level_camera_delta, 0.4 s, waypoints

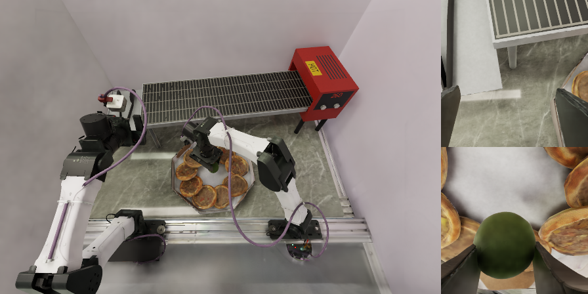R -23 762 365, -5 100 5, 58 -1 81, 42. L -301 565 406, 2 45 89, 100 0 -3, 81. Camera 856, 1 86 51, 100 -1 0

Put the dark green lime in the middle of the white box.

R499510497498502500494 L500500500500500500499
